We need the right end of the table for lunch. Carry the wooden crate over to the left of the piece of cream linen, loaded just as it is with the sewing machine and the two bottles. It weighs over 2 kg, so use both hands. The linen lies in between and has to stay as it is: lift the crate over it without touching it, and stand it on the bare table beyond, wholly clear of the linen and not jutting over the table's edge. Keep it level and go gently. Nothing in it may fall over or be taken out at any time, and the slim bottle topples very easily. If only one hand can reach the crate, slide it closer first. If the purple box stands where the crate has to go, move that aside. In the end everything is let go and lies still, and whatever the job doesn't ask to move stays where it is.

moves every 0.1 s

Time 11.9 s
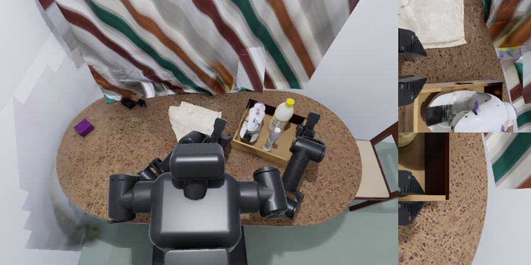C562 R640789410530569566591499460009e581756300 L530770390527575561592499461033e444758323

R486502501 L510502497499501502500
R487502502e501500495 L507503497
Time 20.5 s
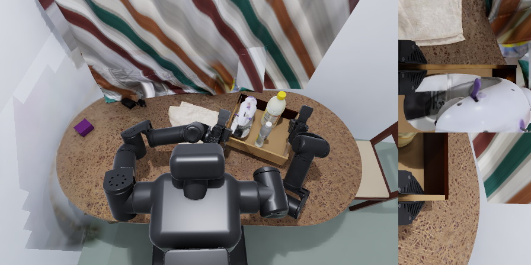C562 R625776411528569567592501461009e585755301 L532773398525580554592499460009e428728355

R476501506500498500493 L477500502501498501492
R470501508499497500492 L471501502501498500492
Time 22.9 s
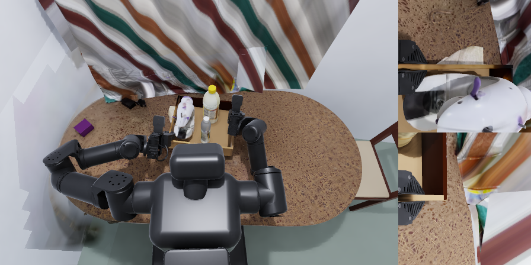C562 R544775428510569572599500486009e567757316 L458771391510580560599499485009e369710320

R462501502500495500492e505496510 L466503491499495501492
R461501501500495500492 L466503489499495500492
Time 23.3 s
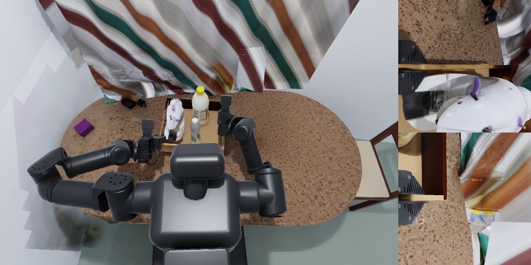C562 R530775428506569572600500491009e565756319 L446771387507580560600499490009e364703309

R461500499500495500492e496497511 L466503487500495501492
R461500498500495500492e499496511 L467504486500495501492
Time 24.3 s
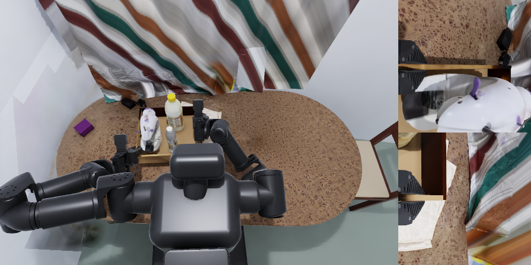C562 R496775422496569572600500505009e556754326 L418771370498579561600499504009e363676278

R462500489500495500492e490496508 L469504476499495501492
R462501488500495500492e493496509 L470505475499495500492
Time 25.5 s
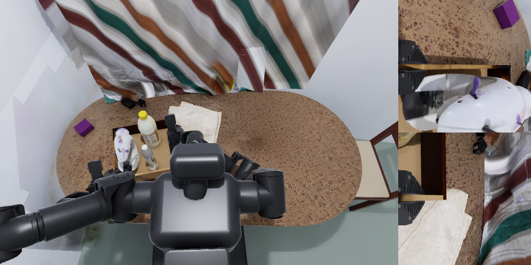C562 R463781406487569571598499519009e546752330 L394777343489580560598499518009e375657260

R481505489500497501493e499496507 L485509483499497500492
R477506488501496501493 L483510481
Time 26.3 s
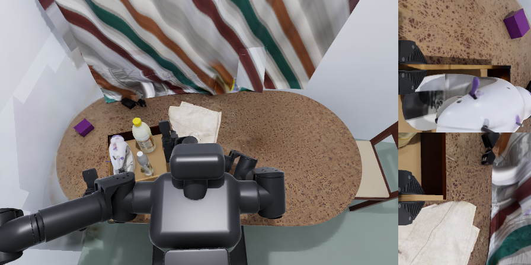C562 R456786401485569571598500521009e545750332 L388782336488580559598499521009e375658259

R490505493 L490509491
R491504493 L491508491
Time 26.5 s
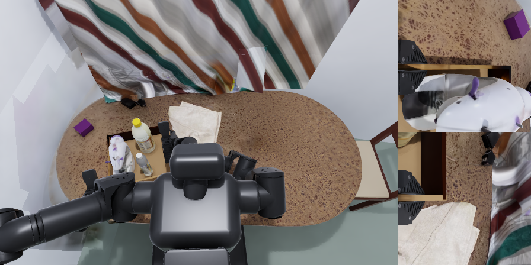C562 R456786401485569571598500521009e545750332 L387782336488579560598499521009e375659259

R491505493e500497505 L492508490
R491507492e500496506 L492509489
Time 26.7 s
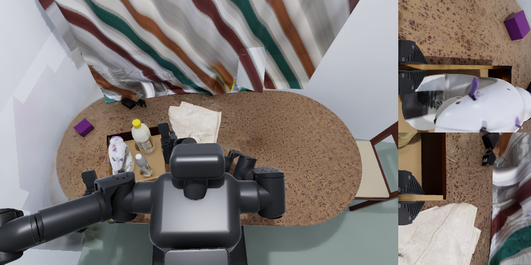C562 R455787400485569571598500521009e545750333 L387783336488579560598499521009e375660259

R492507493 L493510490
R493508493 L494510491
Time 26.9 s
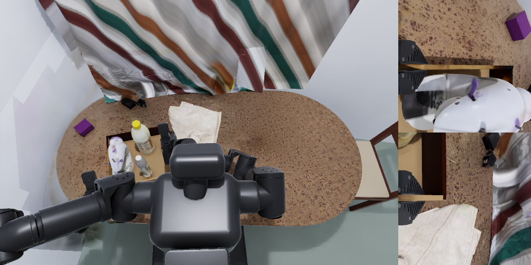C562 R454787400485568571598500521009e545750334 L386784335488579560598499521009e374661259

R494509494 L495510491
R494511493 L495510491
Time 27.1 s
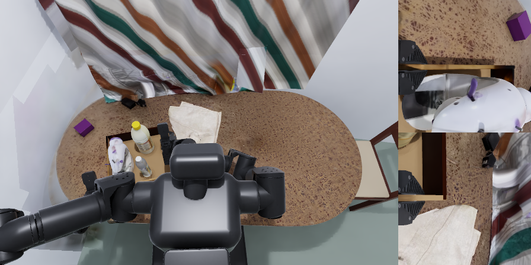C562 R454787400484568572598501521009e545750333 L386785335488579560598499521009e374662259

R495510493 L496508492
R496510493e500499502 L496507492
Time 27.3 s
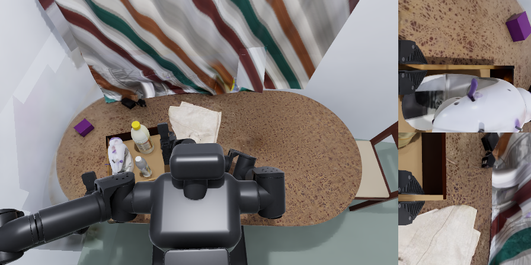C562 R454787400484568572598501521009e545749334 L386785335488579561598499521009e373662259

R496510492e500499502 L496507491
R496510492498498499492 L496507491
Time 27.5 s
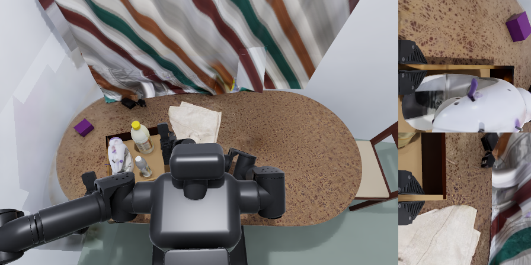C562 R454787400484568572598501520009e545749334 L386785335488579561598499521009e373662259

R496510492498498499492 L496507491
R496510492498498499492 L497507491
R496510492498498498492 L497507491
R496510492498498498492 L496507491
R498505496498498499532 L497504495498500500514
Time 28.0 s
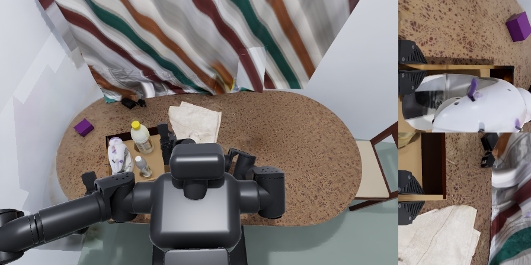C562 R453787400484568572598501521011e545749335 L386785336488579560598499521010e373662259

R500500500498497499532 L498500499498500500512
R501500500499498498527 L498500499498499500510
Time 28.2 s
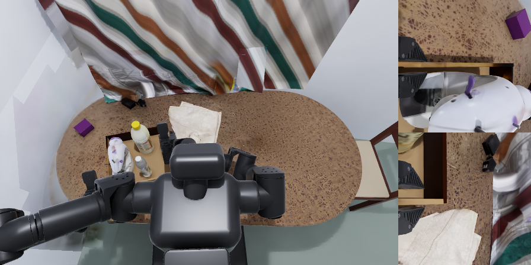C562 R452786400482569570597502523034e545748335 L387785337489579560598498520018e373662259

R505503502500500497511 L495502495
R503507498 L495504492
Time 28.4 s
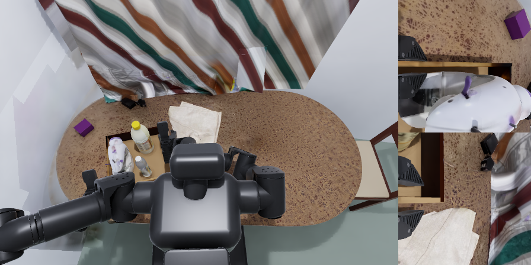C562 R453786400482568571597502523040e545748336 L387784337489579560598498521019e373662259

R503507498 L495504492
R503504498 L495501491
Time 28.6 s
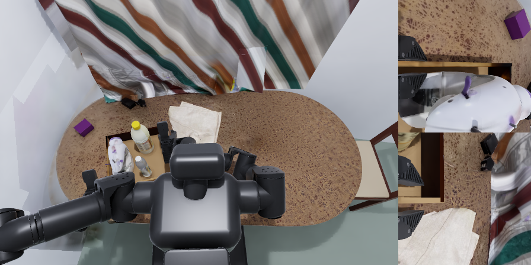C562 R453786400482569571597502523040e545748336 L387784337489579560598498521019e374661259

R504501497501500498500 L495499489
R503492496503499500500 L495492486
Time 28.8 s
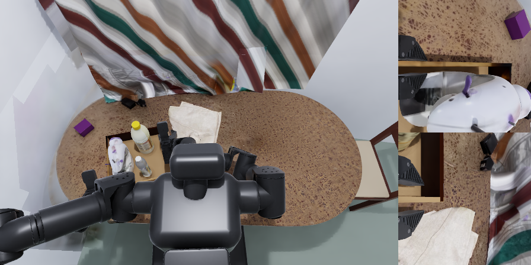C562 R453784400482568572597502523040e546748336 L387783336489579560598498521020e375660258

R505487495504499500500e509498504 L496487484
R506482494504498500500e510498504 L495483482
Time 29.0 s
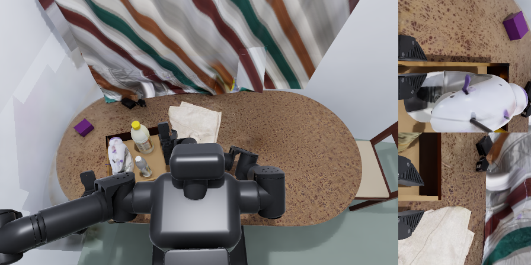C562 R454781399481565573597502524040e548748336 L388779334489579560598498520020e378655257

R505477494505497499500 L494481481
R505475494506498500500 L488481480498499502500
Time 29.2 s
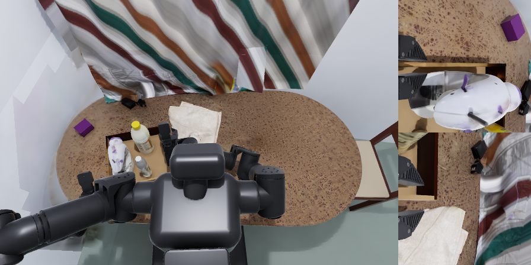C562 R455775398479562575597502525040e550748337 L387775331489579560598498520020e382650256

R505475494506498500500 L483481481
R505480494505498500500 L478483483498498502500e520472507
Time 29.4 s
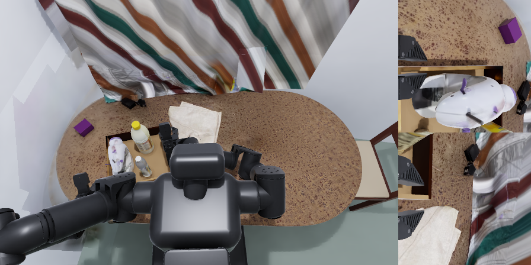C562 R456770397478559578596502526040e551747338 L385770329489579561598498520020e387644256

R504482495505498500500 L477485484498498501500e517476510
R504489497504499499500 L480492486497499501500
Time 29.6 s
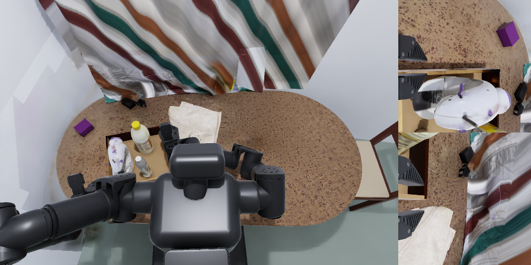C562 R456766396476556579596502528040e553747338 L383767327490579560598497520020e390640258

R503494498 L481495488498499502500
R502500499 L488498491
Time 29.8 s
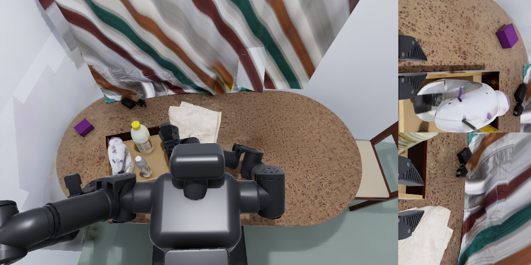C562 R456764396476555580596502528040e553747338 L381766327490579560598498520020e391638259

R501502499 L490501492498498502500
R502503499 L492503493498498502500
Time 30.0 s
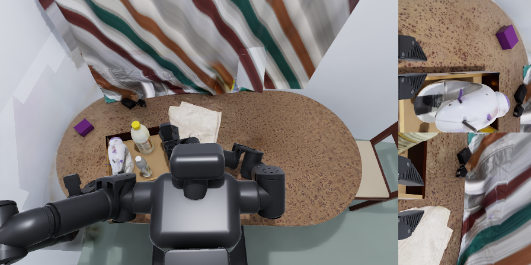C562 R456764396476555580596502528040e553747338 L381766326489579560598498520020e391638259

R502504499 L492502493498498502500
R501504500 L493502493
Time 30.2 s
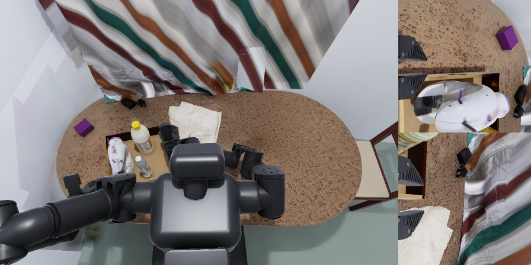C562 R456764396476555580596501528040e553747338 L380766326489579560598499520020e391638259

R501504500 L493502493
R501503500 L495502495
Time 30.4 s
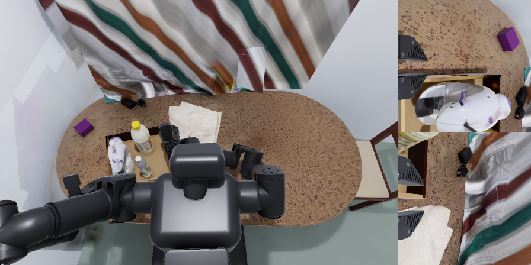C562 R457765396476555580596501528040e553747338 L380766325488580559598499521020e391638259

R501502499 L496501497
L498500498
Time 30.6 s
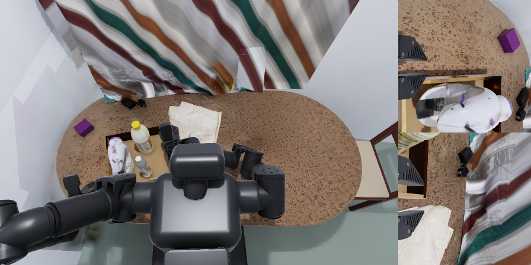C562 R457765396477556580596501528040e553747338 L380766325488580559598499521020e391638259

L498500499
hold
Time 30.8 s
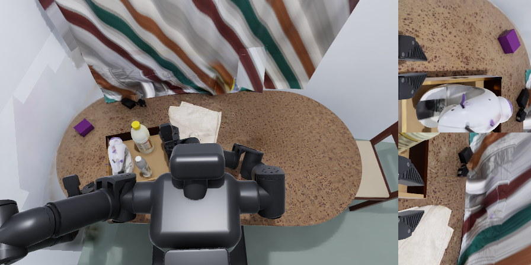C562 R457765396477556580596501528040e553747338 L379766325487580559598500521020e392638259

hold
hold
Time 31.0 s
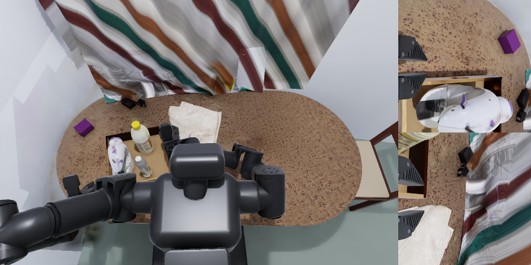C562 R457765396477556580596500528040e553747338 L379766325487580559598500521020e392638259

hold
hold
